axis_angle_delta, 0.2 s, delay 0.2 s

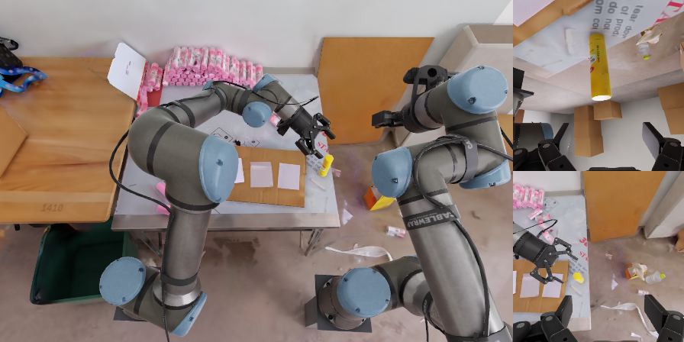R 374 -367 408, 48 -1 -88, 0 -100 1, 88. L 467 -259 156, -40 -76 -52, 86 -50 6, 88. Camera -140 -20 1037, 50 0 -87, 4 -100 2

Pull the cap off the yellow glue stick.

left position: -1.3 -1.8 -1.3; rotation: 0.19 0.98 0.00 3.7
